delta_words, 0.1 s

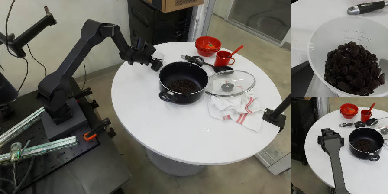R 48 606 833, 69 54 48, 58 -3 -81, 86. Camera 652, -3 74 67, 100 4 0

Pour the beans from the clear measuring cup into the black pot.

R left 1 away 1 close 34
